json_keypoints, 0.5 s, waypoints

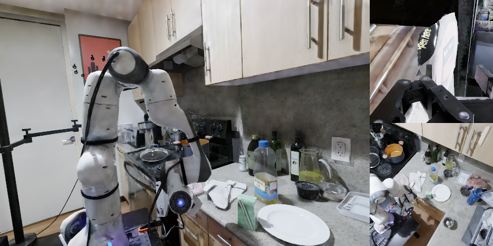R 345 120 46, 36 86 -36, 13 33 93, 61. Camera 30 -665 465, 41 91 -10, 91 -42 -7
{"arm": {"points": [301.7, 17.0, 88.9, 339.5, 106.9, 8.1, 350.1, 134.0, 84.0]}}

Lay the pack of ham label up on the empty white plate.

{"arm": {"points": [300.5, 63.8, 40.3, 341.9, 160.6, -30.0, 350.4, 179.9, 48.3]}}
